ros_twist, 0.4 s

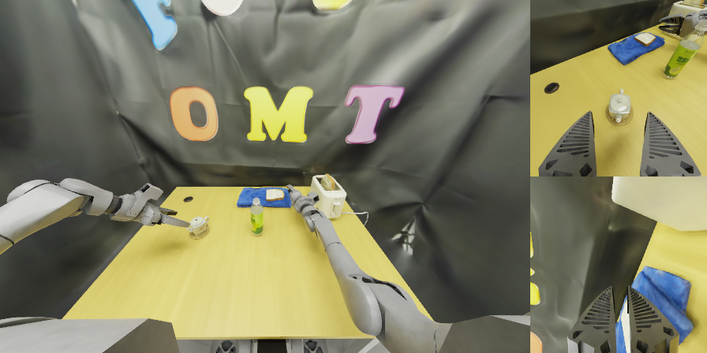R 658 -131 107, 97 19 -18, -11 -32 -94, 27. L 372 398 142, 50 -40 -77, -62 -79 0, 103. Base. Camera -118 26 648, 86 -1 -50, -1 -100 1

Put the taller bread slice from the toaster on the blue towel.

right_twist: {linear: {x: -0.082, y: -0.026, z: 0.136}, angular: {x: 0.00, y: 0.01, z: 0.00}}
right_gripper: {position: 0.028}
left_twist: {linear: {x: 0.000, y: 0.000, z: 0.000}, angular: {x: 0.00, y: 0.00, z: 0.00}}
left_gripper: {position: 0.105}
cmd_vel: {linear: {x: 0.000, y: 0.000}, angular: {z: 0.000}}
